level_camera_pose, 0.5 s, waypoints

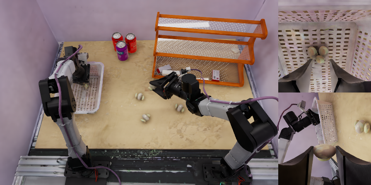R 38 809 514, -69 30 65, 25 95 -18, 42. L -333 922 614, 5 93 37, 100 -4 -3, 34. Camera 963, -4 86 51, 100 4 0
R509702379431530565525595482042 L417730403505593537600496497034

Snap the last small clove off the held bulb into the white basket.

R510702378428529563497589455000 L420709400500594534600500498036
